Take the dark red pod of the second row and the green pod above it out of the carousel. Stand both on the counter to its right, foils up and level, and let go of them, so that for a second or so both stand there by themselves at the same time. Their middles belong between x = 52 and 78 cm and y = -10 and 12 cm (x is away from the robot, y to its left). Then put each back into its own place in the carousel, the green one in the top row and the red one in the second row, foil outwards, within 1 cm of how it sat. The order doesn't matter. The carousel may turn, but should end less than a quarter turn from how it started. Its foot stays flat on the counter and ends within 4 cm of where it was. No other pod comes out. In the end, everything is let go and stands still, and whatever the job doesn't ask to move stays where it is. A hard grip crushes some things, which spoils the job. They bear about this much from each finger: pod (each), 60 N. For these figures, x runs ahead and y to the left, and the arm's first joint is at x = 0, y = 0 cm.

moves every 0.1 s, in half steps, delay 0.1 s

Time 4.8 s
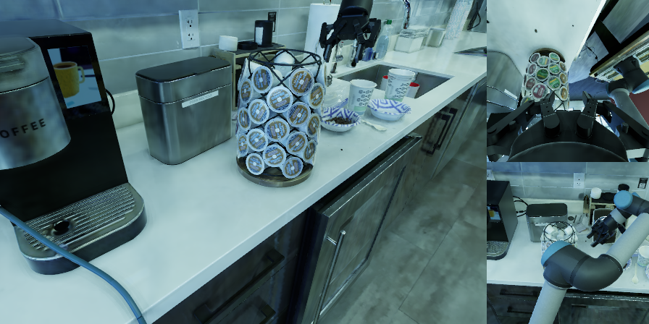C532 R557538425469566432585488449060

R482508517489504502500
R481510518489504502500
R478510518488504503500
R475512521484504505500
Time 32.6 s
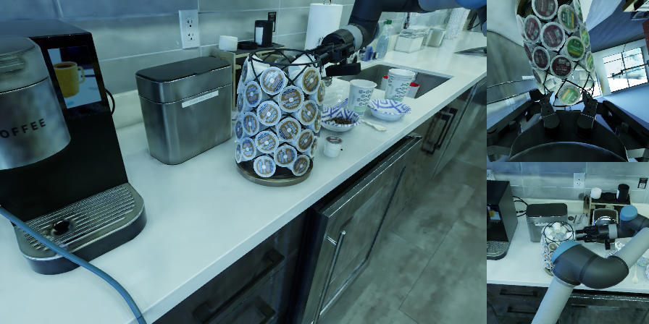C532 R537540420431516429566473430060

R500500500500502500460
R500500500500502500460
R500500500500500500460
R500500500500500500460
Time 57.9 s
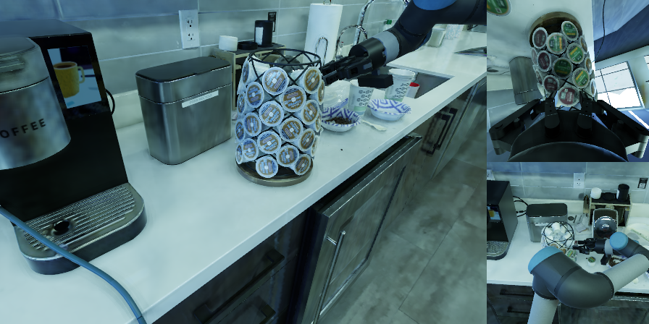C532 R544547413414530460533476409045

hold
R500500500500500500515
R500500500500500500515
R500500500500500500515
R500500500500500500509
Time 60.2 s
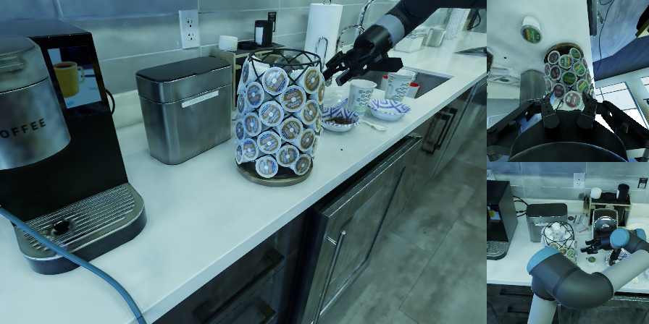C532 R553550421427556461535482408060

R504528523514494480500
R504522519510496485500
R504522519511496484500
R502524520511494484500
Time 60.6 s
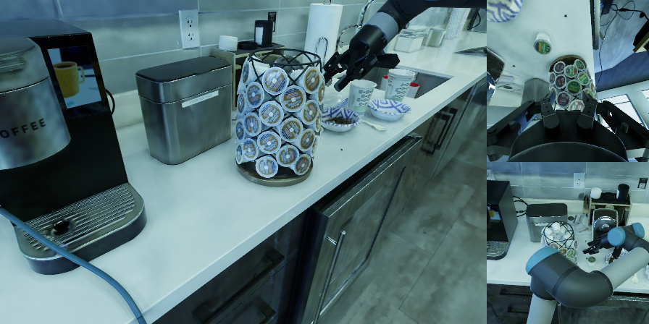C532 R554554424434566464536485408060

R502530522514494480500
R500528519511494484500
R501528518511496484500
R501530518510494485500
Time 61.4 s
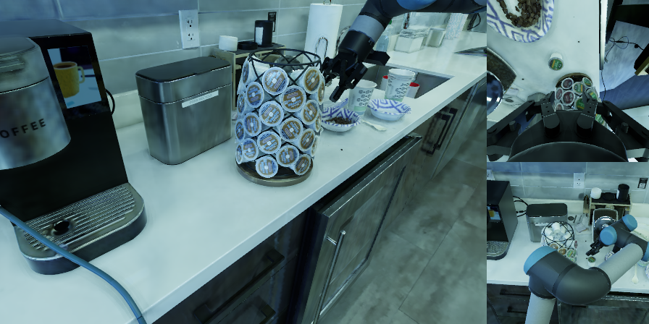C532 R554564430453584472540491409060

R500534516512494481500
R499530514511494484500
R499532514510496485500
R499532514509496483500
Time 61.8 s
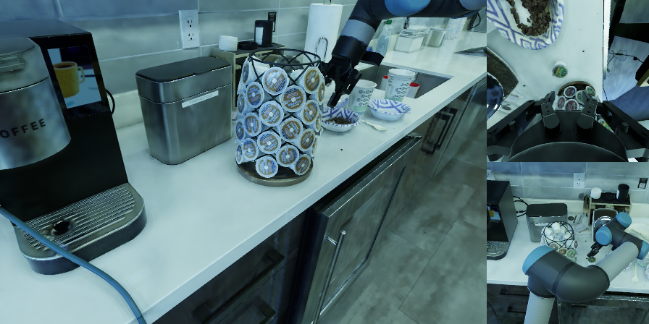C532 R554569433463590477542494410060

R499532514510496482500
R498530513510494485500
R498522508508496490500
R498520508507498491500
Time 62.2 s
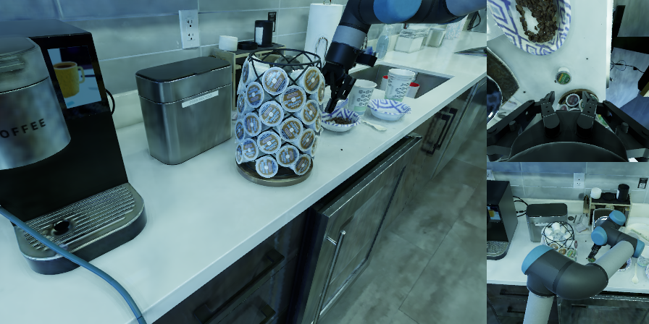C532 R554573435472594482544496410060

R500520507506498490500
R500522507506496487500
R499522505507496489500
R499520505506498490500
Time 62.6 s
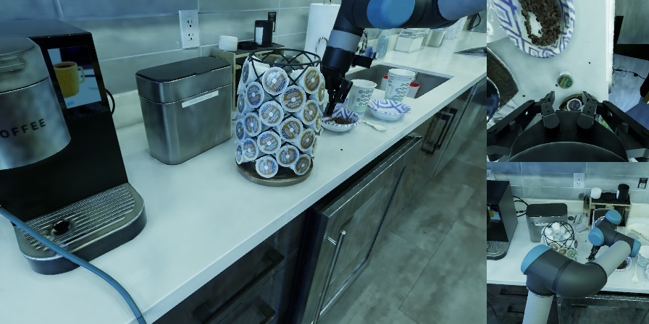C532 R554576436479597485546496411060

R499518505505498492500
R500516504505498492500
R500512504504498495500
R499512503503498494500
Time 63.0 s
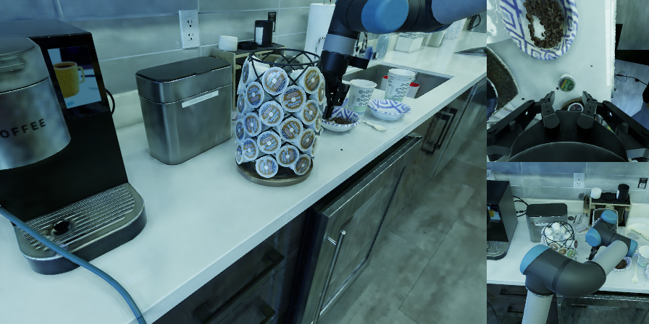C532 R554578436483598488546497411060

R499512503503498494500
R499512503503498494500
R500512504504498495500
R499512503
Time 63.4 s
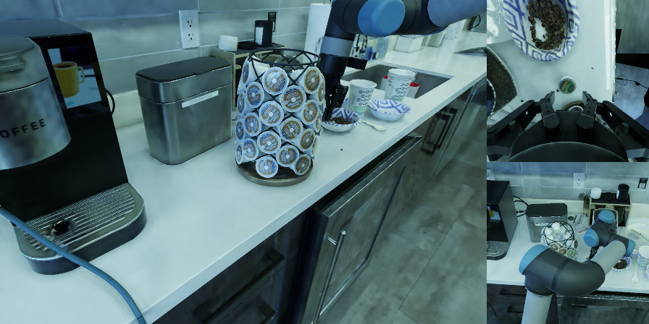C532 R554579437487599490547498412060

R499512503502500496500
R500512500501500495500
R500512500501498495500
R500512500501498495500
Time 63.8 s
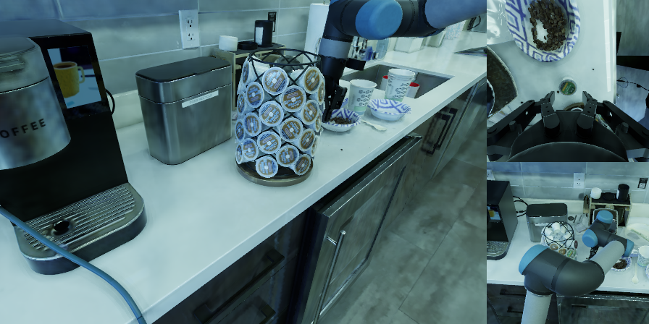C532 R554580437490599492548498412060

R499512503
R499512503502500496500
R501512502502498496500
R500510500504498495500
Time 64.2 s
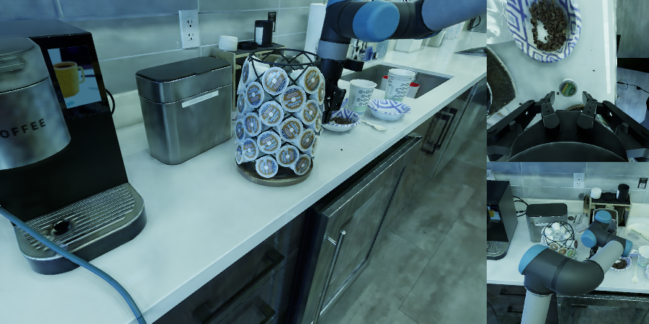C532 R554582437492600494548498412060

R500510500
R498510501502500496500
R499508503
R501506502
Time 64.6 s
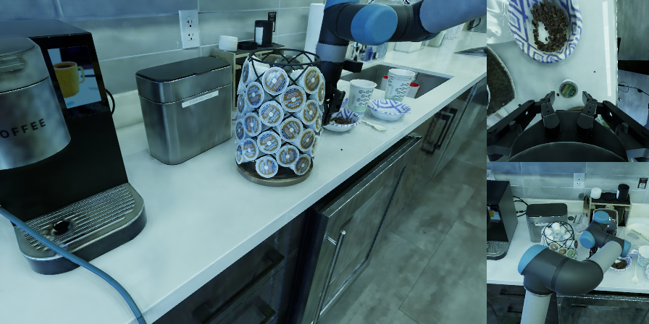C532 R554583438494600496549499413060

R500506500
R500504500
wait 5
R501506502
R501510502
R501512502
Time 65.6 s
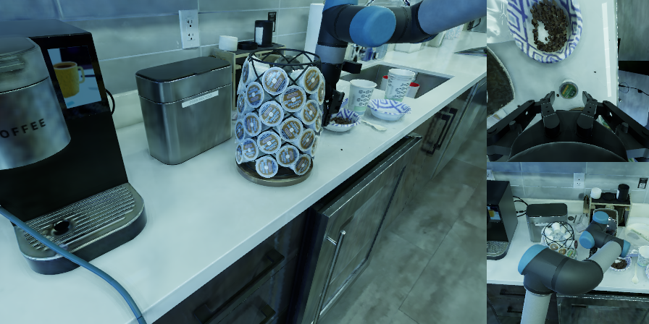C532 R554584438495600496549499413060

R500512500
R500512500
R502512499
R502510499
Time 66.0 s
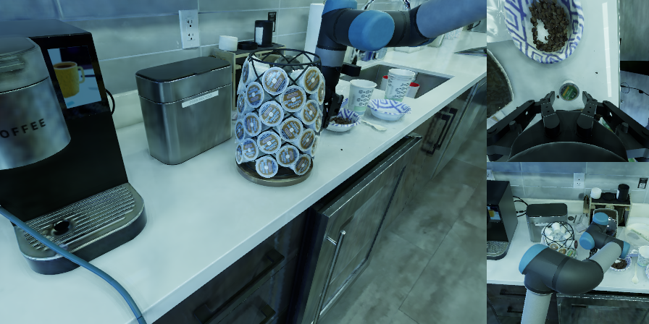C532 R554586438494600496549499413060

R501508497
R501508497
R501508497
R500508500
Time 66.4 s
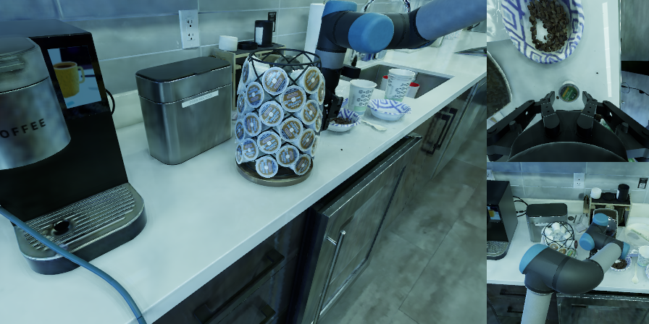C532 R554587438494600496549499413060

R500508500
R500508500
R502506499
R501506497
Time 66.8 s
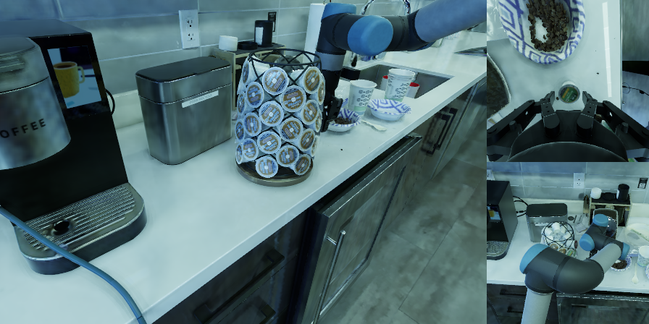C532 R554588438495600496549499413060

R501508497
R500508500
R500508500
R499506498
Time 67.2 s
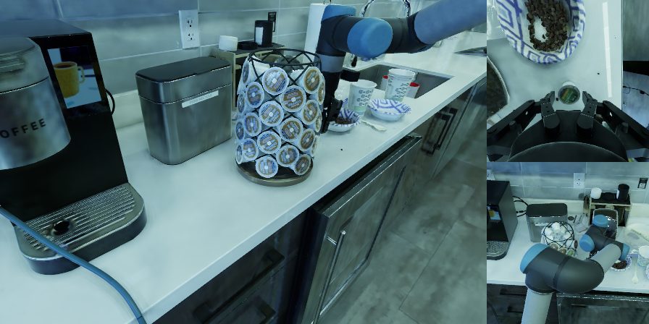C532 R554589438495600496549499413060

R499504498
hold
hold
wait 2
R500502500499498498460
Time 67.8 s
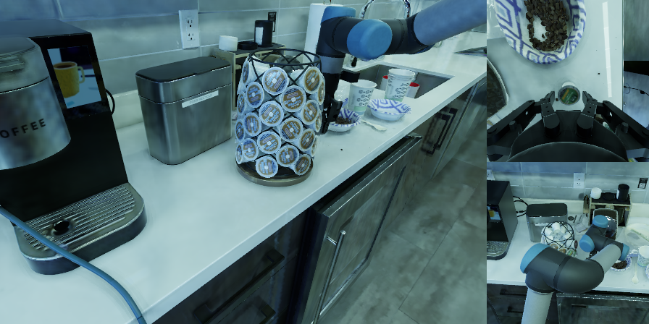C532 R554589438495600496549499413060

R500502500499498498460
R500500500499500498460
R500500500500500500460
R500500500500500500460
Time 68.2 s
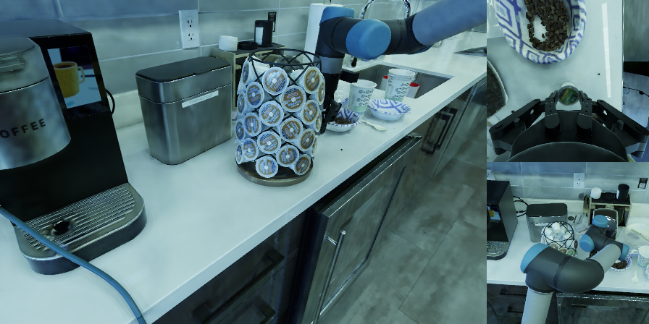C532 R554590438495600495549498413045

R500500500500500500460
hold
hold
hold
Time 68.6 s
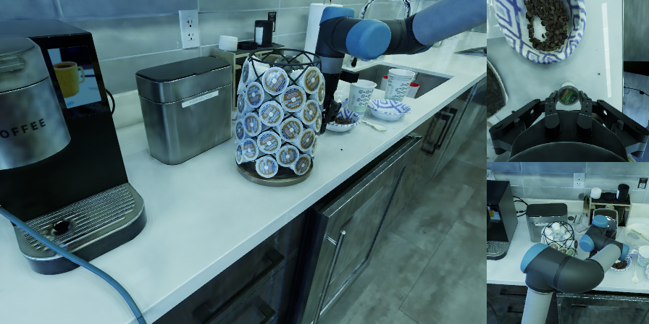C532 R554590438495600495549498413045

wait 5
R499488498496500505490
R499476498491498508490
R499464498488498512490
R499468503492500510490
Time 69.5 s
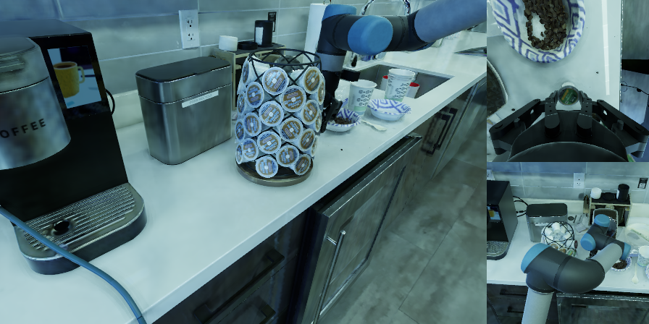C532 R553587437492599490550496413045

R499468503491500512490
R497466502488500514490
R497460502484498516490
R497464502485500514490
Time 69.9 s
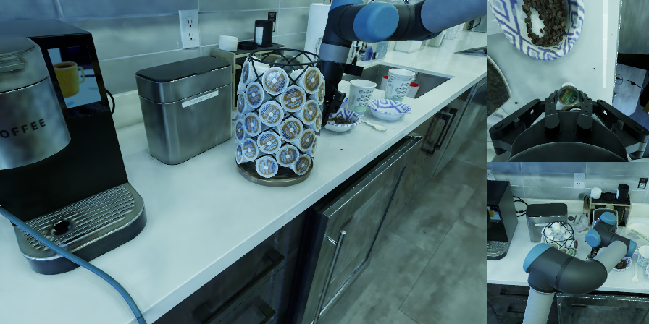C532 R553583437485597483550493414045

R499466503488500514490
R498466501486500515490
R497464502486500515490
R497464502486500515490
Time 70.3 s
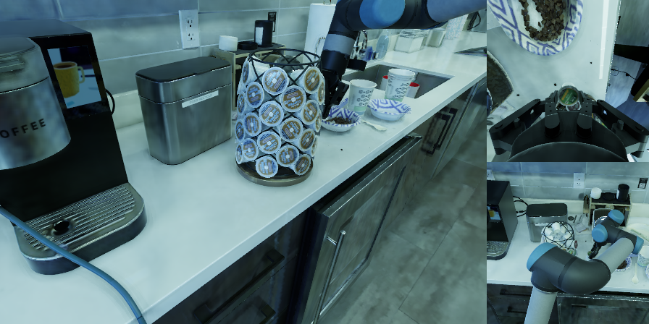C532 R552576436475593472552489415045

R497466502486500515490
R496464500486498515490
R496464500485498514490
R496464500486500515490
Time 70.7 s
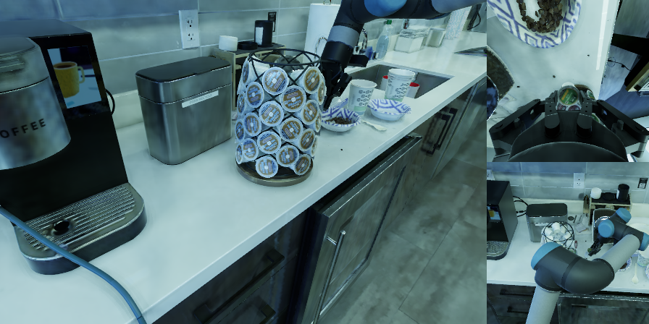C532 R552571436468588465553486416045

R497466502486500515490
R497464502486500515490
R497464502485500514490
R496464500483500515490
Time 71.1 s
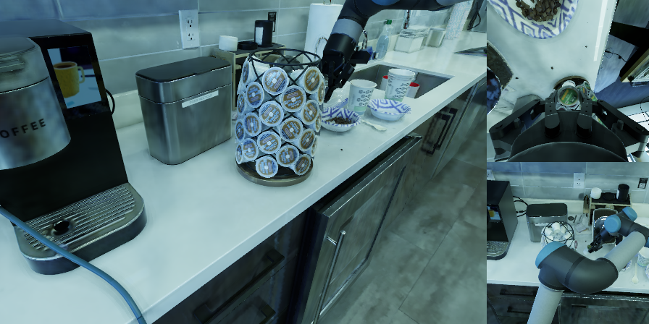C532 R551565435460581456555482418045

R497476502490500511490
R497476502490500511490
R497474502491500512490
R496464500486500515490
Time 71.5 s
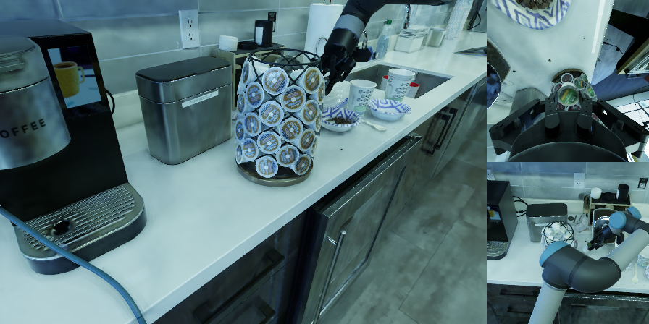C532 R550559434454573449556479420045

R496466500486500515490
R496466500486500515490
R496466500486498515490
R496464500484498516490
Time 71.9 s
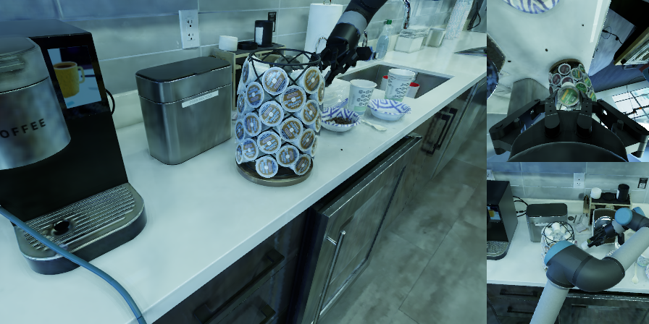C532 R549553433448563442559477423045

R496466500485500514490
R496466500484500516490
R495466499484500516490
R495466499482500517490
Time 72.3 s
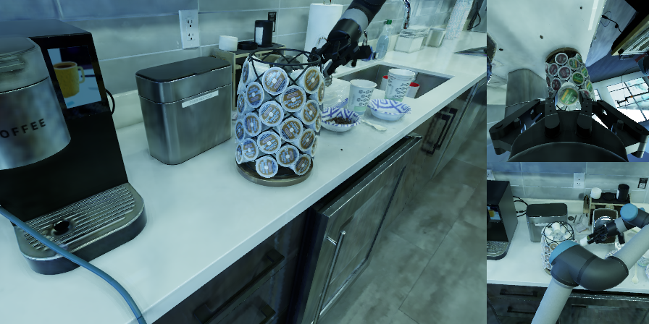C532 R548547433443550435562475426045

R496472500487500513490
R496472500486500515490
R495470499485500518490
R492466495480500521490
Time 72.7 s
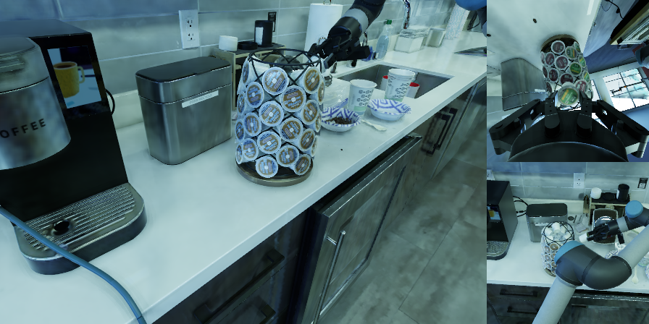C532 R547542432439537430565473429045

R495476499487500513490
R494480497482500517490
R491480493478500522490
R492484495482500520490
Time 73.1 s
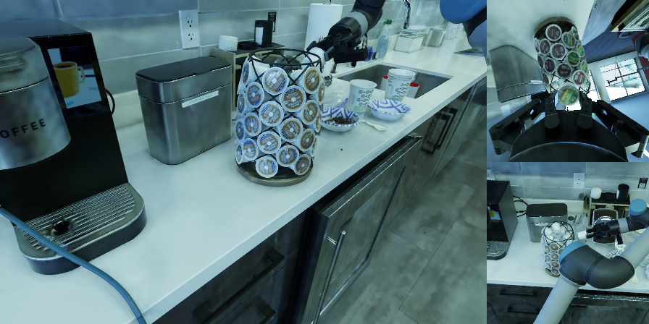C532 R545537430435521427568472432045

R497494499492500507490
hold
hold
hold
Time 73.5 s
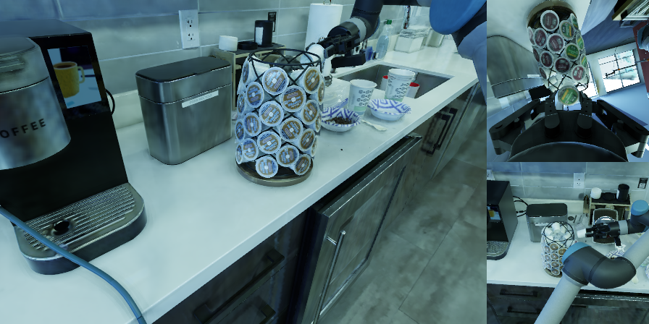C532 R545537430435516426569472433045

hold
R494502494
R487504487
R484504481
R484502481
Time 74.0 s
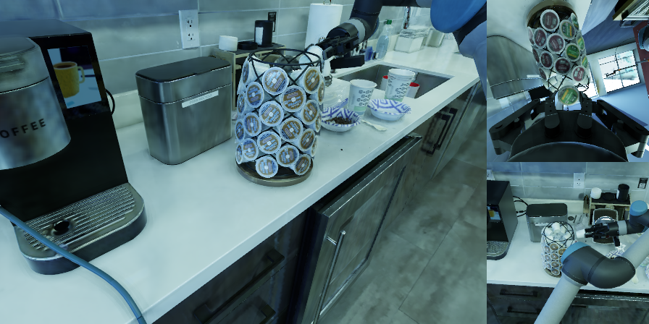C532 R543537429435516426569472433045

R487502482
R489500486
R490498487
R490498487
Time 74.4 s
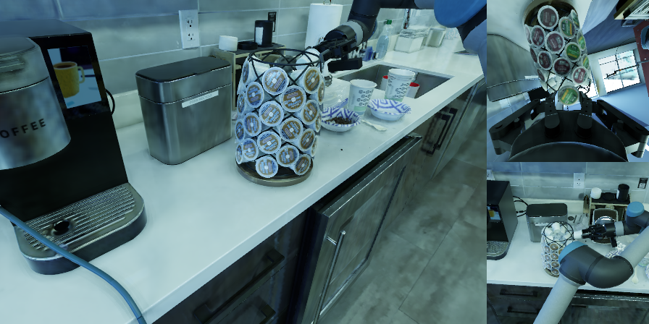C532 R541538426435516426569472433045

R490500487
R491500489
R491498489
R491498489
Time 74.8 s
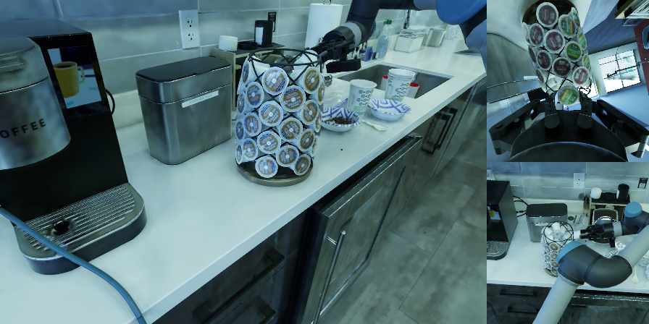C532 R540539424435516426569472433045

R492498491
R493498492
R494498494
R494498494
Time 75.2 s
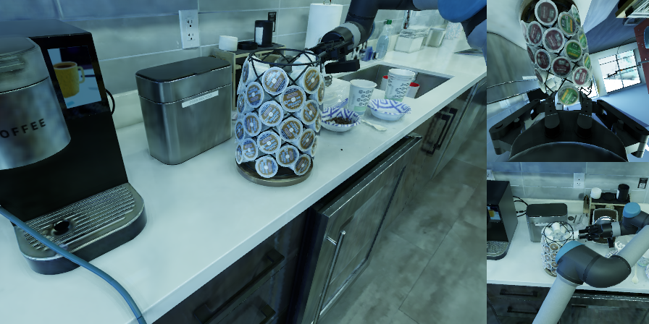C532 R539539423435516426569472433045

R494498494
R496498493
R496500493
R496500493
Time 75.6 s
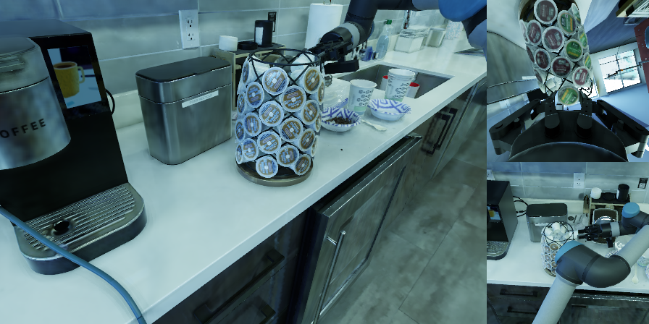C532 R538539423435516426569472433045

R493500492
R494500494
R494500494
R496500493
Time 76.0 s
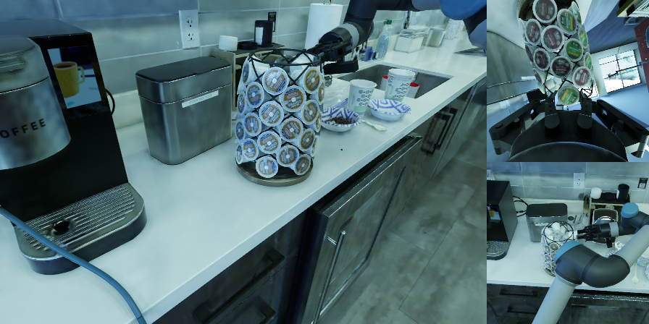C532 R537539422435516426569472433045

R496500493
R496500493
R494500494
R494500494
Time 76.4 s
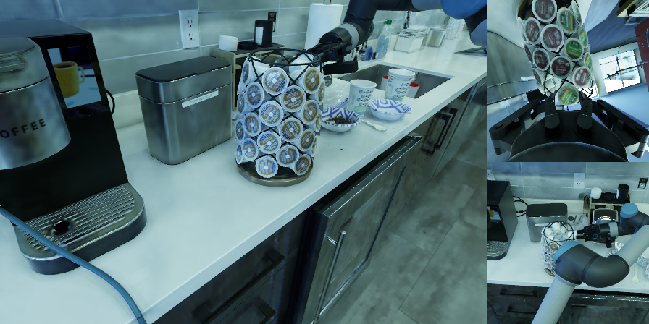C532 R537539421435516426569472433045

R498500497
hold
hold
hold
R499500498501502502527
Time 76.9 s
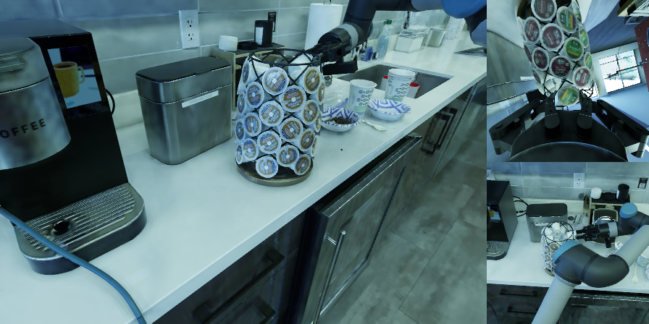C532 R536539421435516426569472433045

R499500498501502502527
R499500498500500500527
R500498500500500500520
R500498500500500500508
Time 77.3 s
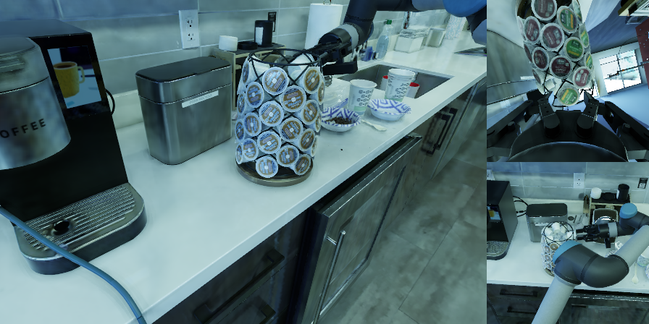C532 R536540421435516426569472433068

hold
hold
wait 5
R508498509
R516496519
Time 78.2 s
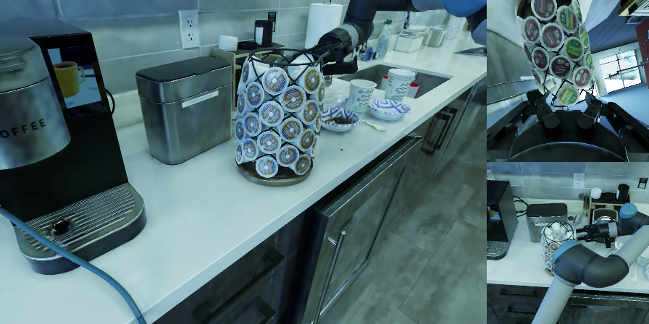C532 R537539421434516426569473433072

R517496518
R517496518
R517496518
R518496522
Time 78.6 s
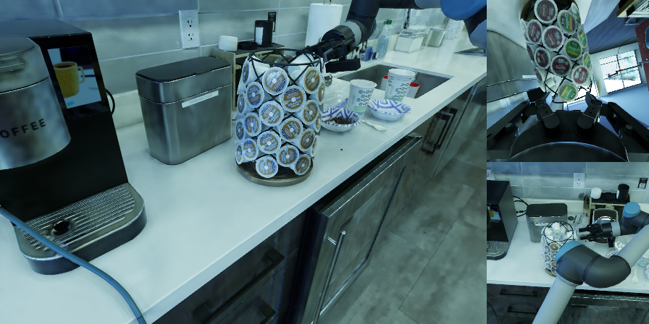C532 R540538424434517426569473433072

R516498519
R515500517
R514498515
R511498514
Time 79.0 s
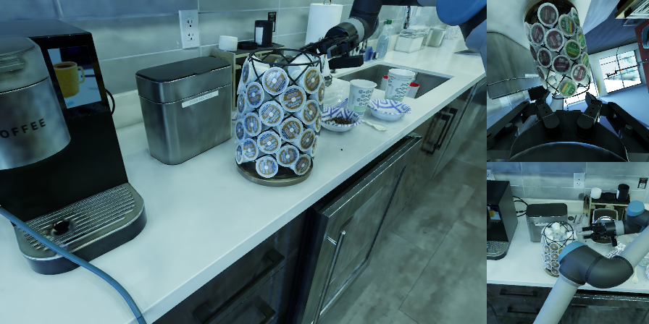C532 R542537427434517426569473433072

R510498513
R510498513
R511498510
R509500511
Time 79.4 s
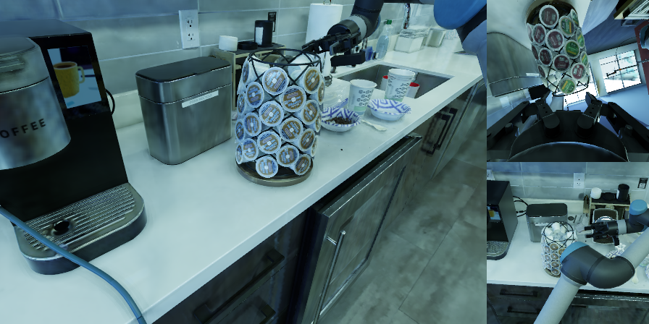C532 R544535429434517426569473433072

R508502509
R508502509
R507502508
R507502508
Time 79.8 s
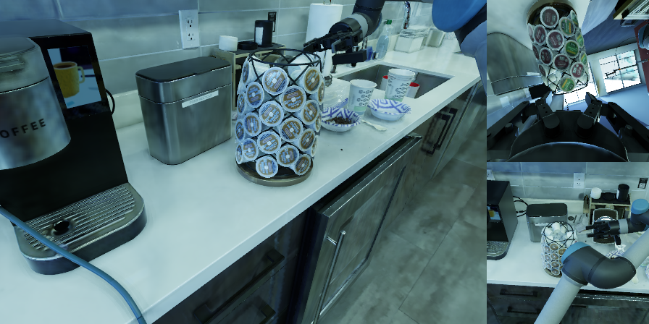C532 R545534430434517426569473433072

R504502507
R506502506
R504502507
R506502506
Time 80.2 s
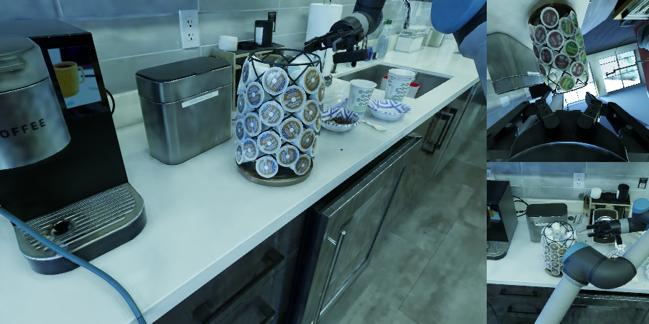C532 R546533431434517426569473433072

R504504507
R505504504
R504504507
R506502506
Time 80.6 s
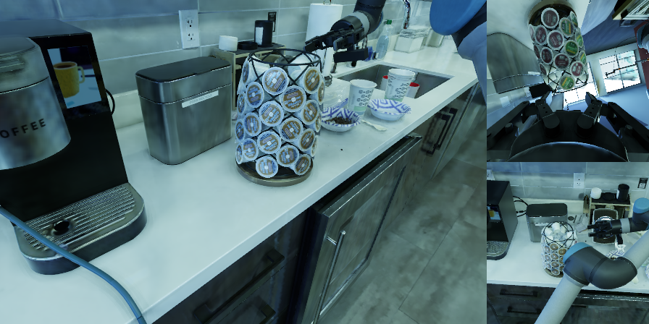C532 R546533431434517426569473433072

R506502506
R505502504
R503504505
R503504505
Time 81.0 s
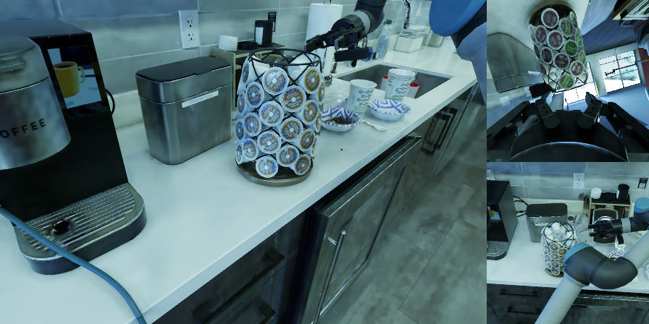C532 R547532432434517426569473433072

R503504505
R502504503
R502506503
R501506502
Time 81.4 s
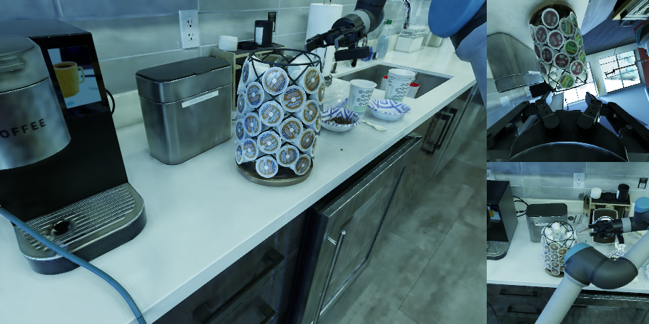C532 R547532432434517426569473433072

R501506502
R501504502
hold
hold
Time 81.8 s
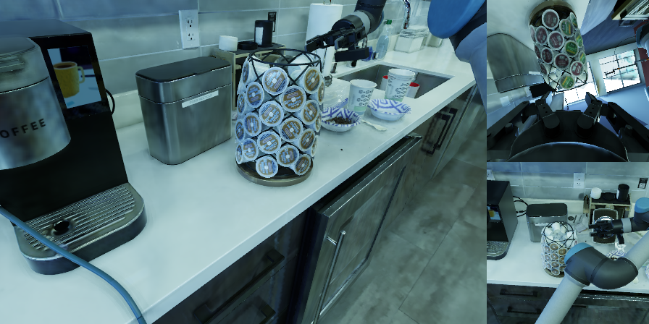C532 R547533433434516426569473433072

hold
hold
hold
hold
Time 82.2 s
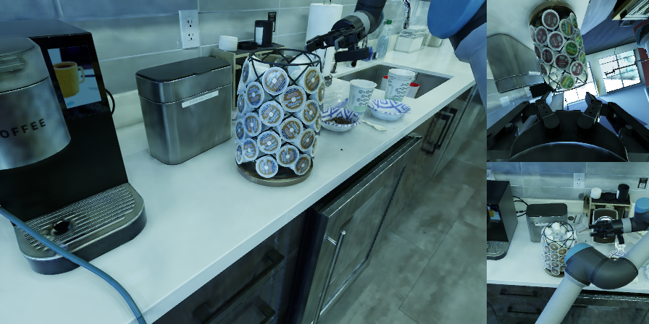C532 R547533433434516426569473433072

hold
hold
hold
hold
